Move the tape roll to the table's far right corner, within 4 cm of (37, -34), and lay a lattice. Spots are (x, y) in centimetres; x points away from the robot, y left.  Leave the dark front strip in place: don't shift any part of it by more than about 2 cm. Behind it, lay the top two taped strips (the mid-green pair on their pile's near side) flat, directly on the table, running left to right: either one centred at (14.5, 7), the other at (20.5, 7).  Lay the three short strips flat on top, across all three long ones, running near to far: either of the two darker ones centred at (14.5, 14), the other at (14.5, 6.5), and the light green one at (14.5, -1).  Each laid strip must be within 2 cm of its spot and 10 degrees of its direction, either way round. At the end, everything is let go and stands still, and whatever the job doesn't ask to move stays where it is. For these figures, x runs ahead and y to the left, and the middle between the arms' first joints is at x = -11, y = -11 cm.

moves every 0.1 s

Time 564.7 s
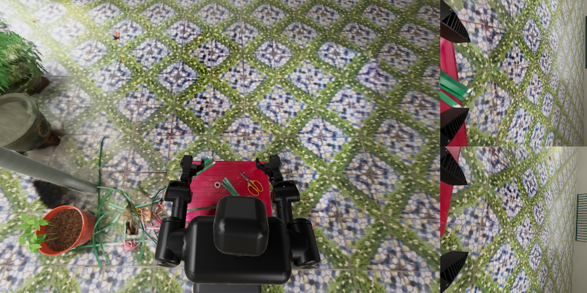C566 R570792364486554583598499517095e584761231 L462800363514558580599497485095e447763231

R488507495498494498473 L498504498496504503460
R475515489496488496473 L496508495492508506460
R476515489496488496477 L496505498493507506460
R476515489496488496488e527494506 L497505498493508505460e471494519
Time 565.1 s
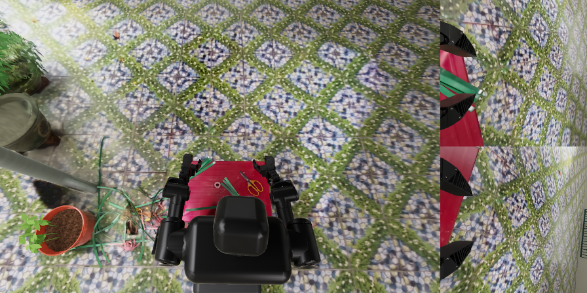C566 R562796361477558578595496531069e589761232 L461803360517567573597501476055e441762235

R473517488496487495500e530493510 L497507496491509506467e467492522
R477515489496488495500 L492506498493507507477
R475515489496488496500 L498505498493508506488
R473517488496486495500 L497509495491509506500
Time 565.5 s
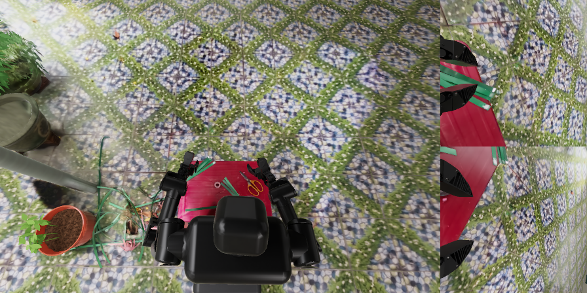C566 R552803356467564570588492548068e598758236 L460806358519576562593506464029e431759243

R476516489496488496500 L496506498493507505500
R476515489496489496500 L496507498492508506500
R473516488496487495500 L496509495491509507500
R476514489497488496500 L495506498493507506500
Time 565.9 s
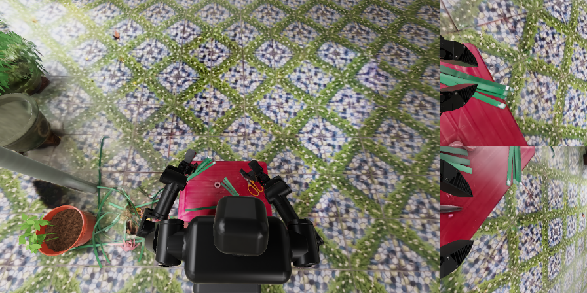C566 R541809352460569560577490563068e601757241 L458810356519585550588508453028e424754252

R477515489496488495500 L496507497492508505500
R474517488496486495500 L496508496491509506500
R477514490497488496500 L494506498493507506500
R478515490496489495500 L496507497492508506500
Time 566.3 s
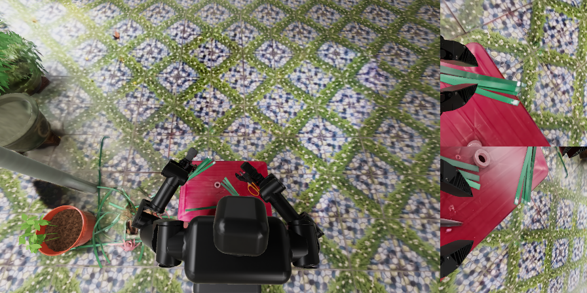C566 R531815347455575549565490575068e602756248 L457813354518591537582508443028e419749261

R473517488495487495500 L495509495491509507500
R476514490497488496500 L495506498493507506500
R477514489497488496500 L495507497492508506500
R473517487496486495500 L494508496491509507500
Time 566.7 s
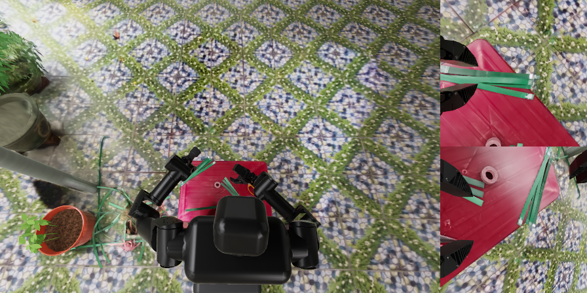C566 R521821342452580536550491586068e600756257 L456817352514596524574506432028e416743270

R477514490497489496500 L493506498493507506500
R477514490497489496500 L494506498493507506500
R474517488496486495500 L493508496491509507500e499478528
R476513490496488496500 L494507498493508506500e500480525
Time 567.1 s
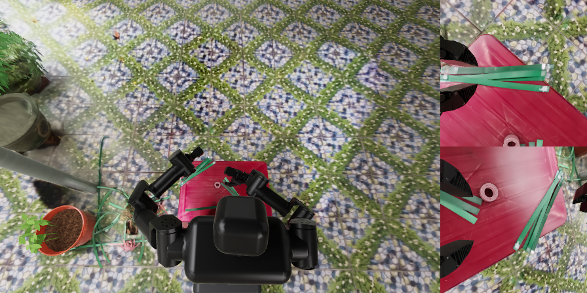C566 R511827337452584523533493594068e596755265 L455820350508599511565503424028e415736280

R477513491496489495500 L492506499493508507500
R477515490497488495500 L494507497492508507500
R477513490497488496500 L495506498493507506500
R490509495498494497500 L497503500496504503500
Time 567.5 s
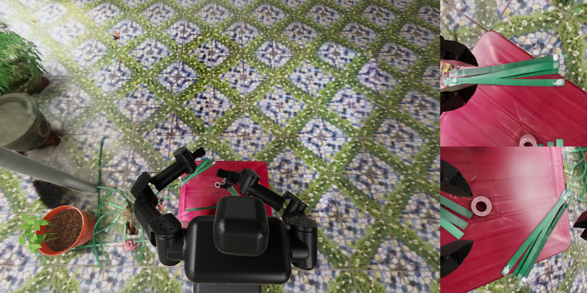C566 R502832333454588512519496598068e589753273 L453823348501600500557499418028e417731287

R491506497499495498500 L498500501
R489507495498494498500
R488506495498494498500
R491504497499496498500
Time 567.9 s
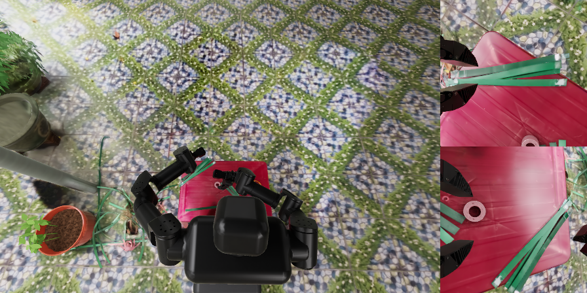C566 R498834332455589507511498599068e585752276 L453823348501600499557499418028e417731288

R493504497499497498500
R494504497499497499500
R495504497499497499500e496495509
R495504497499497498500e496495510
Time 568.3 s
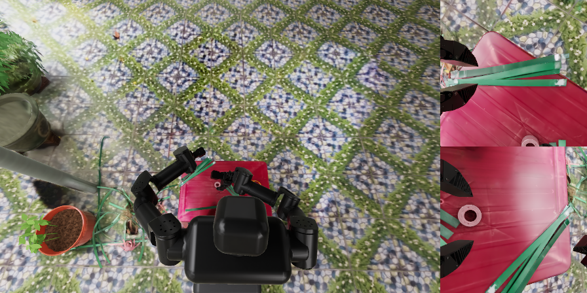C566 R495836330457590504507500600068e583752279 L453823348501600500557499418028e417731288

R494502499500496498500
R496501499
hold
Le499496503
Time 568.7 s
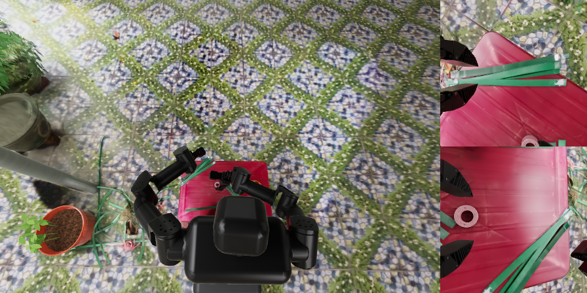C566 R494836330458591502505499600068e581751280 L453823348501600499556499417028e417731288

Le499496503
L498500502
L497501500
hold
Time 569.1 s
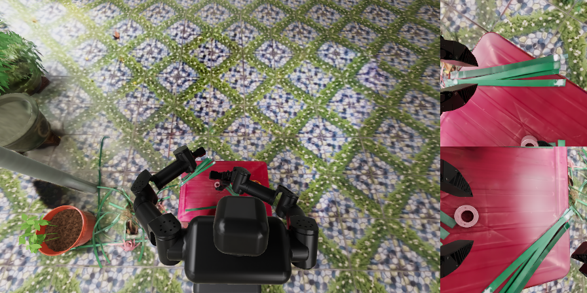C566 R494836330458591502504499600068e581751280 L453823349500600500556499417028e417730288

hold
hold
hold
hold
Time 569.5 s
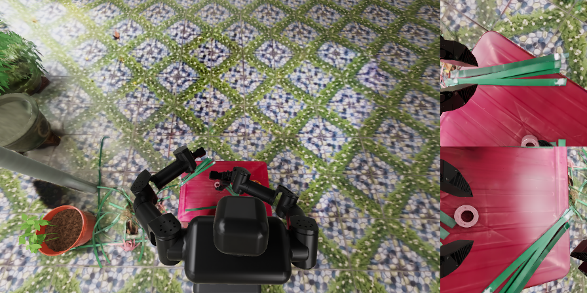C566 R494836330458591502504499600068e581751280 L453823348501600499556499417028e417730288

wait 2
R499507499
R498512498
R499513497
R500511497
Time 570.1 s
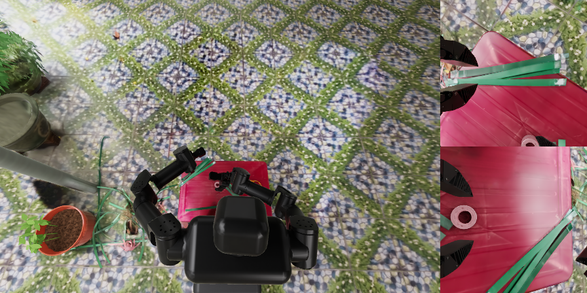C566 R493840329458591502504499600068e580751280 L453823348501600500556499417028e417730288

R500507498
R500507498
R500507499
R500509499
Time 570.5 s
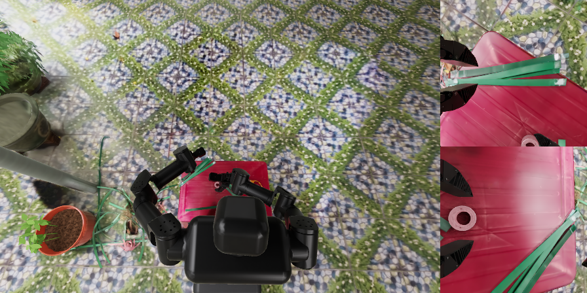C566 R493842329458591502504500600068e579752279 L453823348501600500556499417028e417730288

R500509500
R501506499e501497504
R501502499e503497504
R502500502
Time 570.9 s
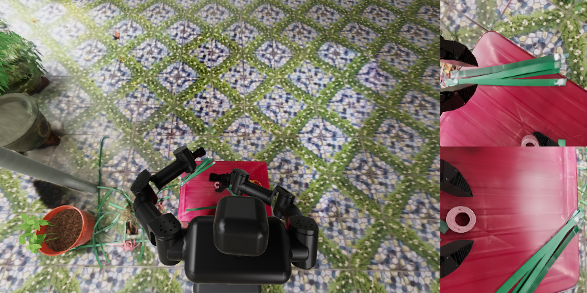C566 R493844328458591502504500600068e578751280 L453823348501600500556499417028e417730288

hold
hold
hold
R500500500500500500460
R500500500500500500460
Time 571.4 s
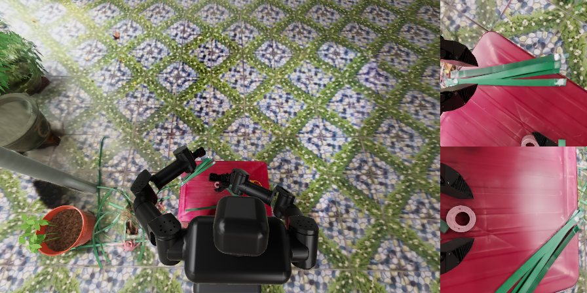C566 R493844329458591502504500600052e578751280 L453823348501600500556499417028e417730288

R500500500500500500460
R500500500500500500460
R500500500500500500460
R500500500500500500460
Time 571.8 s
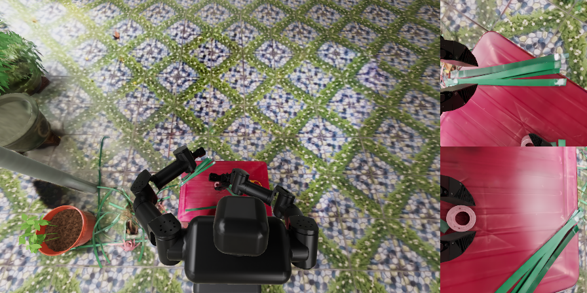C566 R493844329458591502504500600041e579751280 L453823348501600500556499417028e417730288

R508483500500501500460
R516465499
R509472500
R498488501
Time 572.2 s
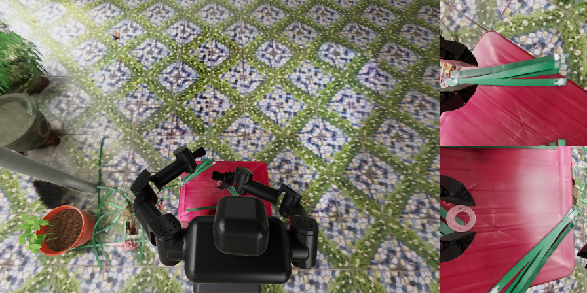C566 R497836329458591503505499600041e585750281 L453823348501600500556499417028e417730288

R498498498
R499499498
R498499498
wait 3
R511500505500505500490 L512507507501500500500
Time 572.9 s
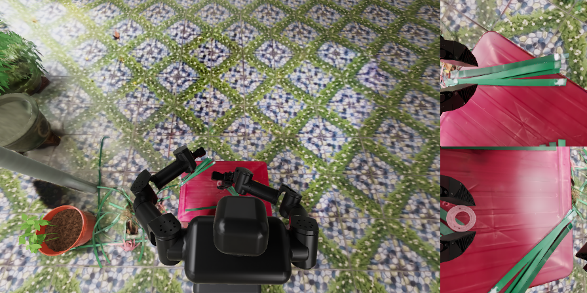C566 R497835329458591503506500600041e586750280 L453824349500600500557500418028e418730289

R522499510500511500490 L524513513501500499500
R526500513500513500490 L530514513501500498500
R524499512500512501490 L526515513501499498500
R526499512501513501490 L527517515501499498500
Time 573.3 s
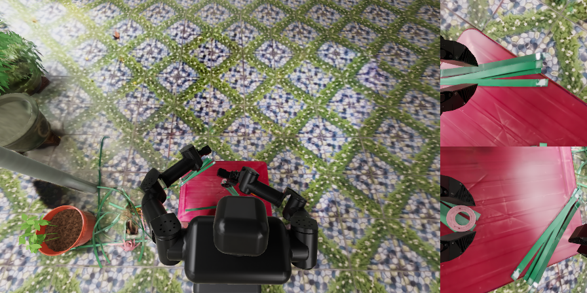C566 R507835334458590510523500597041e590751276 L463829355502600502557500418028e428734293

R526500512501513500490 L527516512
R525499511500512500490 L526516512501499498500
R526498513500513500490 L527516514
R526499513500513500490 L526515512501499498500
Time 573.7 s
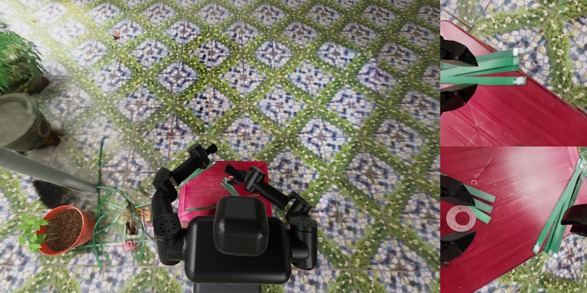C566 R518835338461590518540499592041e594753272 L474836360505600503558500418028e440736296

R525500512500512500490 L526516512
R527500512500513500490 L526518514501499498500
R526499512500513500490 L525517513
R528499513500514500490 L512509506
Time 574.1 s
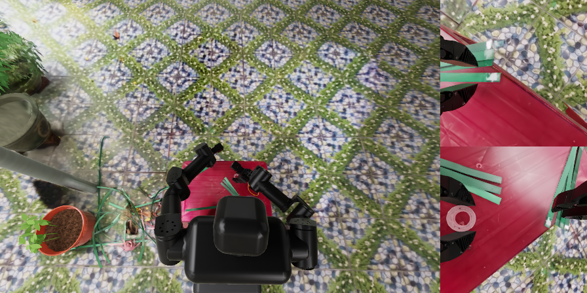C566 R528835343465591524556500583041e596754267 L484842365507600505558499419028e454737299

R532499515500516500490 L502502502
R524500511500512500490
R523499511501511500490
R528499513501514500490 L502500500
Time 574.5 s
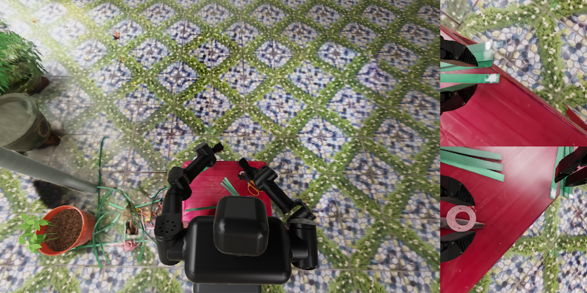C566 R539835348470590530570499571041e596755264 L483842366507600505559500419028e455736299

R524499511500512500490 L502500499
R523499511500512500490 L502499499
R529500514500515500490
R526501510500512500490
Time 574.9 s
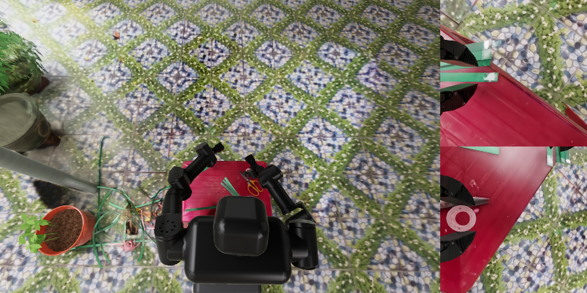C566 R550834353476590536582499557041e595756262 L484842366507600505558500419028e455736299

R525501510500512500490
R530501512499515500490
R525500511499512500490
R526501511500512500490 Le497497503
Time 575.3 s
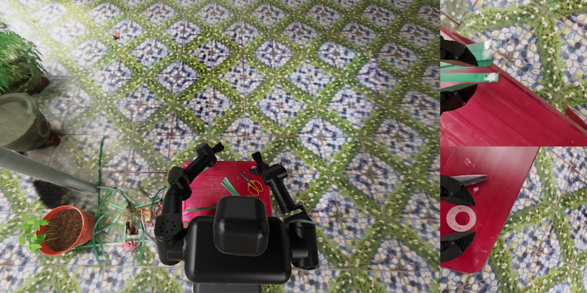C566 R560834358482590539590500543041e593757261 L484842365507600504559499419028e455736299

R529502513500515500490e498500503 Le497496503
R525502510500512500490e501499503 L498499503
R521506509500510500490
R519510508500510500490
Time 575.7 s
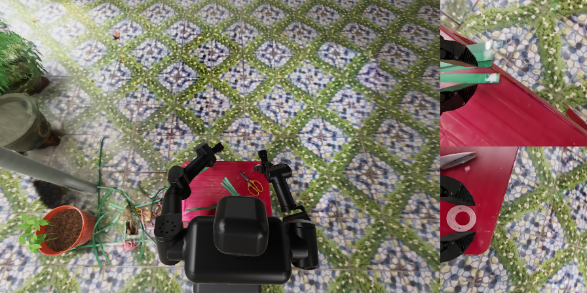C566 R569836361488590541596500527041e591757262 L483842365507600504558500419028e455736300

R517511507500510500490
R514508506500508499490
R509505504500505499490
R504506503e507497504
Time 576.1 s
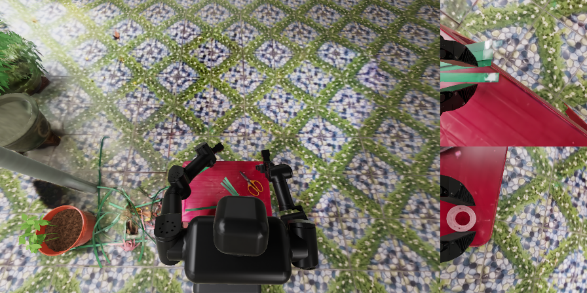C566 R573839363492590542598500518041e589757263 L484842365507600504558499419028e455735300

R502508502e509497504
R505509500
R502508500
R502507500
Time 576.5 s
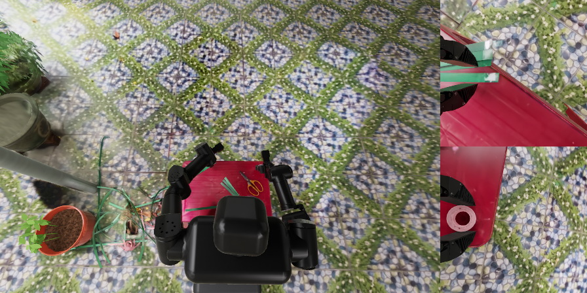C566 R574842363493590542598500518041e590757264 L484842365507600504558499419028e455735300

R502507501
R501506501
R501504501
Re505498502
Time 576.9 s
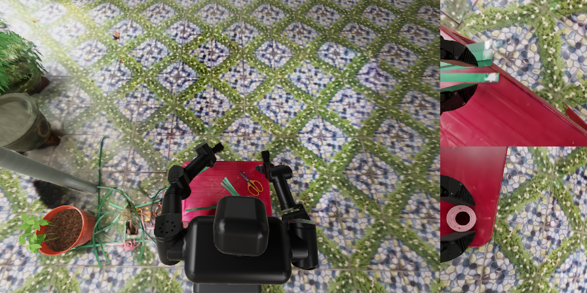C566 R574844363493591542598500518041e590757265 L484842365507600504558499419028e455735300

Re505498501
R503500501
hold
hold
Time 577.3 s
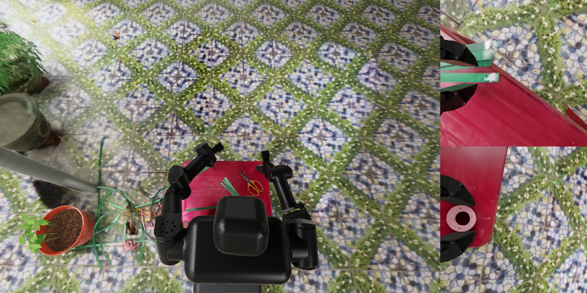C566 R574844363493591542598499518041e591756265 L484842365507600504558499419028e455735300

hold
hold
R500499500500500500528 L502504498
R500498500500500500528 L505509497
R500494500500500500525 L504511495500499500500
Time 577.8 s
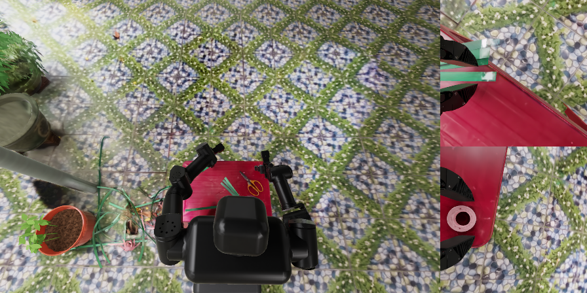C566 R574844363493591542598499518059e591756265 L485844365507600505558500419028e457736300

R500489500500500500513 L501510495
R501488500 L500507497
R501489500 L501505498
R501491500e509498500 L500504498
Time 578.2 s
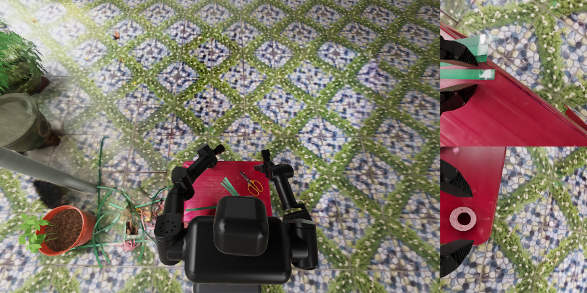C566 R574840363493591542598500518067e592756265 L485846365507600505559500419028e459736299

R501492500e509497500 L499503498
R502492501 L500503498
R499492501 L500503498
R500494501 L499503498
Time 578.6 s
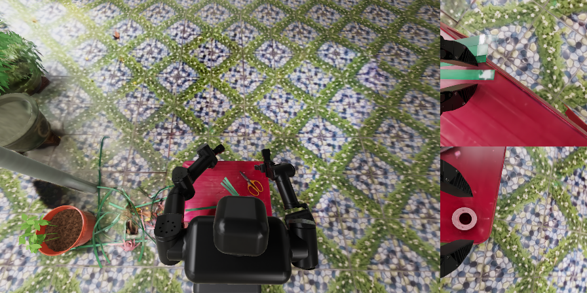C566 R574837363493591542598499518067e594755265 L485846365507600505559500419028e460736299

R500496500 L499503498
L499503497
L499503497
L499503497
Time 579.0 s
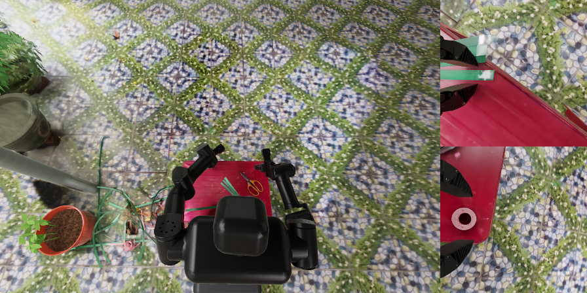C566 R574836363493591542598499518067e595755264 L486846365507600505559500419028e460736299

L499503497
L499503497
L499503497
L499503497
L499503497
L499503497
L499503497
L499503497
L499503497
R511496490498500500500 L499502497500499500473
R522491481496500500500 L499500497500499500473
R521492485497501499500 L498501497499500500480
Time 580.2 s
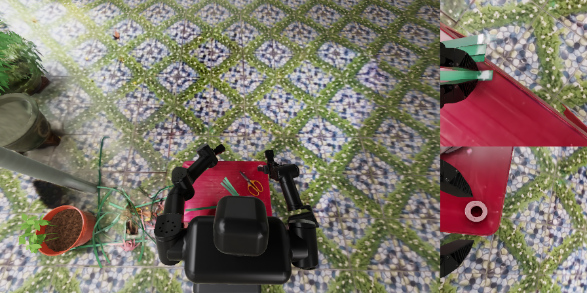C566 R579834359494592539598499518067e598755262 L486846365508600506559500419013e459736299

R516487486497500499500 L497501497499500500489
R516483481495500500500 L497501498499500500489
R517484488 L497502498500500500489
R514481490497500499500e514494499 L497496498
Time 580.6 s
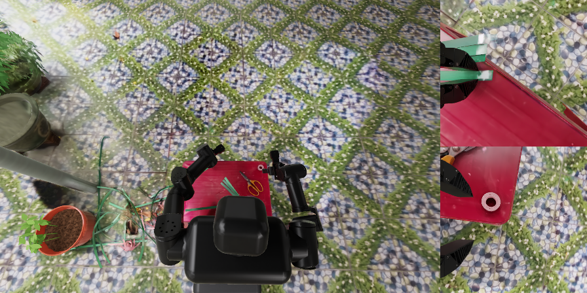C566 R585829352494594533598500517067e603754260 L486846365508600506559500419013e458736299

R513476487496500499500e514493501 L498491498
R515477494498500499500 L500491500
R511473494497500500500 L506477485
R512467490495500499500 L509462470
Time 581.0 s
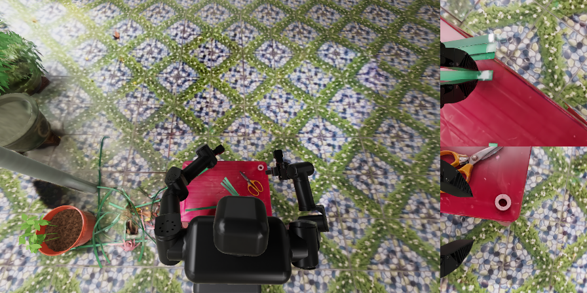C566 R589818347494596527598501518067e609751261 L485840360506600505560500420013e451737298

R515477497498501498500 L510472478
R508494499e510492503 L509489494
Le499497503
hold
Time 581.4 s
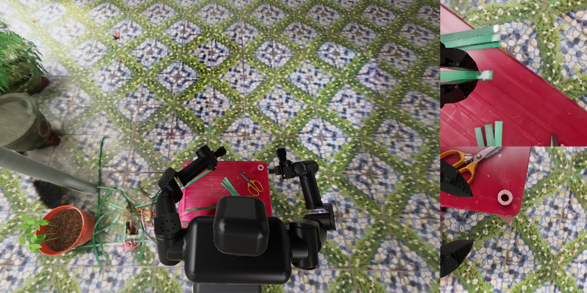C566 R592815347496596526598500517067e614747262 L488835356508600505559499419013e444738296

L498498503
L499498502
hold
hold
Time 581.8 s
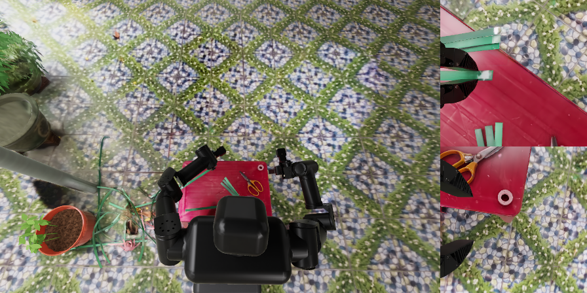C566 R592815347496596526598500517067e614747262 L488835356508600505559500419013e444738296

hold
hold
hold
L504500486500506500490
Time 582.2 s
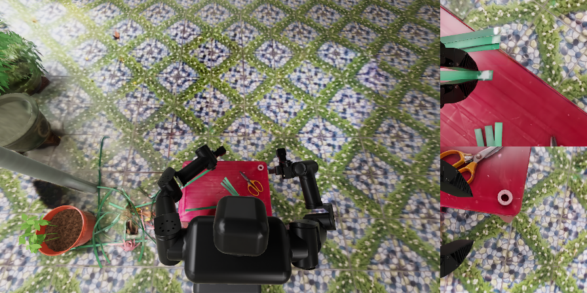C566 R592815347496596526598500517067e614747262 L488834356508600506558500419013e443738296

L509501472500513501490
L511502469499513500490
L512502467499514500490
L510501466500515500490
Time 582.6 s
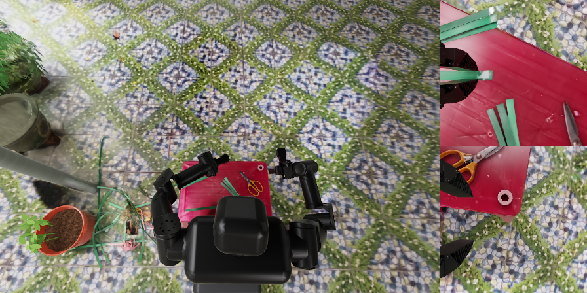C566 R592815347496596526598500517067e614747262 L492834344508600504542500409013e437738293

L510502468499513500490
L510502468499513500490
L512501466500515500490
L511500469500514500490
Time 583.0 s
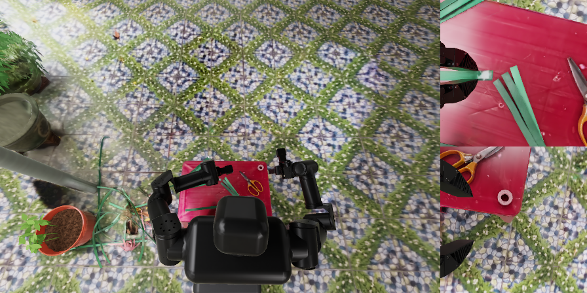C566 R592815347496596526598500517067e614747262 L496835331508600502524500403013e433738292

L510503470500514500490
L510505472500514500490
L509506472499513500490e498495503
L505503485500508500490
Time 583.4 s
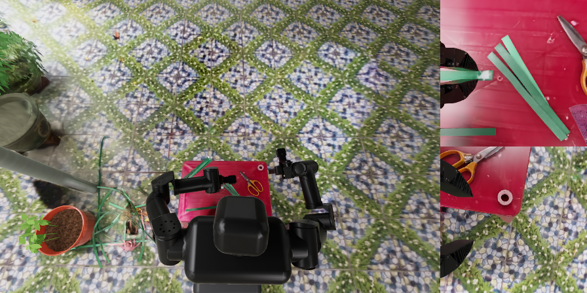C566 R592815347496596526598500517067e614747262 L500837320509600500507499400013e432737292

L502508494500504500490
L502512496500503500490
L501514494500503500490
L502512493500503500490
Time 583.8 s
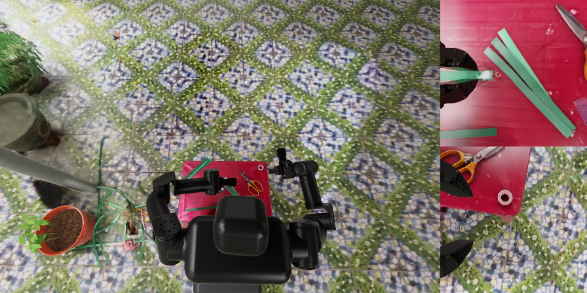C566 R592815347496596526598500517067e614747262 L500840319509600500502500400013e433737292

L502510494
L502506496499502500490
L502506498
L501507500
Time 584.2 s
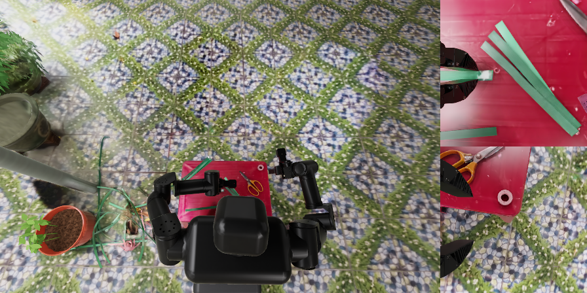C566 R592815347496596526598500517067e614747262 L500843318509600500500500400013e433738292

L501508500
L501509499
L501506498
L501502498
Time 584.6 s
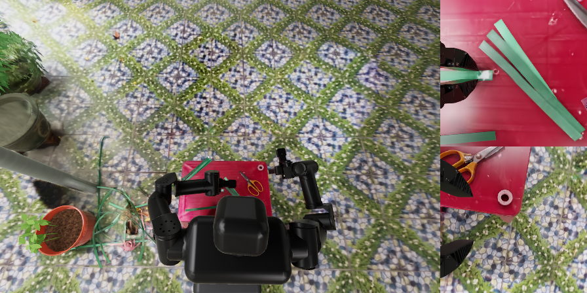C566 R592815347496596526598500517067e614747262 L500845318509600500500500400013e434739291

L502501498
L502501498
L502501498
L501501499
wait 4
L500499500500500500515
